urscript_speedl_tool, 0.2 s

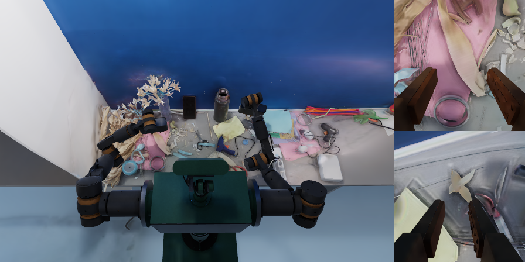R 307 1202 790, 1 97 26, 97 5 -24, 19. L -237 1130 631, -4 98 20, 99 1 16, 39. Camera 1266, -1 87 49, 100 1 0

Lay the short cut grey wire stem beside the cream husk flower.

speedl(in_tool([-0.002, 0.007, 0.004, 0.01, 0.00, 0.00]), a=5) # right
rq_move(194) # right
speedl(in_tool([0.000, 0.000, 0.000, 0.00, 0.00, 0.00]), a=5) # left
rq_move(112) # left
